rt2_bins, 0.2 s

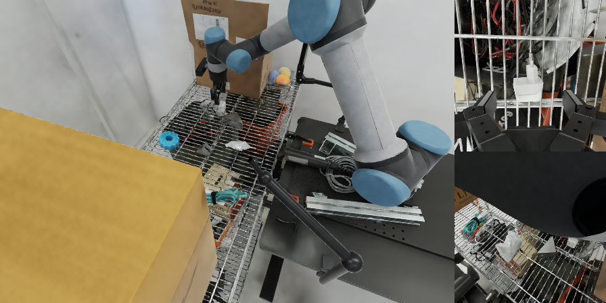R 658 -269 76, -1 -9 -100, 0 -100 9, 74. Camera 325 573 770, 22 -61 -77, -95 -33 -1

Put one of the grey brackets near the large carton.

0 128 128 128 128 128 128 33
